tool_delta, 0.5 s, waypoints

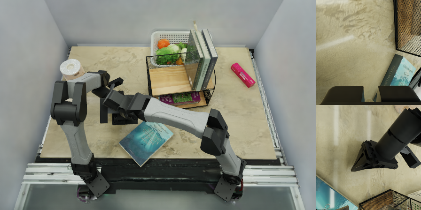R -105 773 410, -32 81 49, 0 -52 86, 68. L -161 897 434, 64 75 -16, 74 -66 -11, 0. Camera 939, 0 87 49, 100 -1 0

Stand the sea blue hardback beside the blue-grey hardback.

R439411487484487481499 L470550514500502500500
